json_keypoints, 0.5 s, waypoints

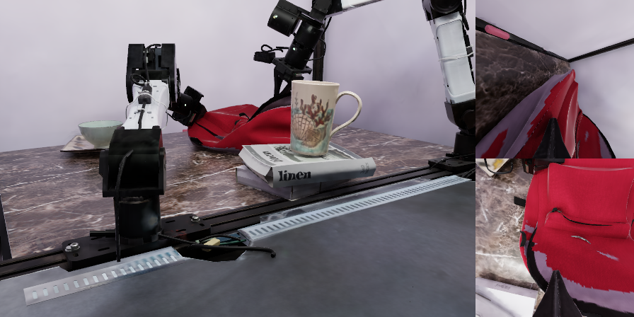R 341 -91 154, 44 19 -88, 37 -93 -1, 0. L 590 -3 83, 36 -86 -35, -22 -45 87, 0. Camera -552 563 269, 83 -49 -25, -51 -86 -1
{"right": {"points": [288.0, -113.9, 259.7, 337.0, -81.8, 154.5, 344.5, -100.4, 154.3]}, "left": {"points": [546.7, 100.6, 125.2, 587.9, -7.3, 91.4, 592.3, 1.6, 74.0]}}

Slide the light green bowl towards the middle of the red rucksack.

{"right": {"points": [278.6, -117.0, 246.8, 328.2, -85.2, 141.8, 335.5, -103.8, 141.5]}, "left": {"points": [542.5, 95.8, 123.1, 581.5, -12.8, 88.5, 585.7, -3.9, 71.1]}}
